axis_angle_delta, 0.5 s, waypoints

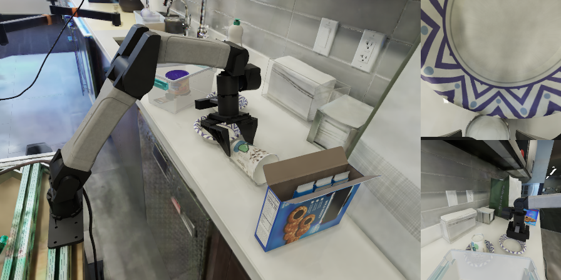R 441 -15 38, 3 -29 -96, 98 22 -3, 74. Camera 111 -522 463, 35 75 -56, 92 -37 9

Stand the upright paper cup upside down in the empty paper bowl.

position: 0.3 -0.7 -1.0; rotation: -0.66 -0.19 -0.73 1.1; gripper: 6.9
